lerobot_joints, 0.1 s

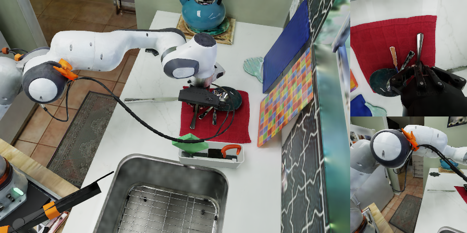R joints -25 49 -24 -62 20 108 -66, 596 -478 15, 0 0 -100, -32 95 1, 12. Camera -87 -782 958, 52 30 -80, 52 -85 1
{"j1.pos": -24.8, "j2.pos": 49.3, "j3.pos": -23.8, "j4.pos": -61.7, "j5.pos": 20.2, "j6.pos": 107.9, "j7.pos": -66.1, "grip.pos": 14}

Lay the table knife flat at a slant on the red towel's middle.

{"j1.pos": -24.4, "j2.pos": 48.7, "j3.pos": -23.9, "j4.pos": -62.9, "j5.pos": 20.2, "j6.pos": 108.5, "j7.pos": -65.7, "grip.pos": 30}
